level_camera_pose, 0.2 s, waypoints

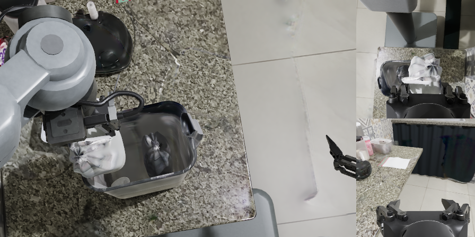R 331 1094 243, -33 54 77, 92 -2 40, 89. L -135 861 174, 2 99 -11, -98 0 -20, 60. Camera 1337, 0 97 23, 100 0 0
R583774311467554577592498540089 L466715293502599489402500480060

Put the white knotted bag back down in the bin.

L470722297504599485402501480020
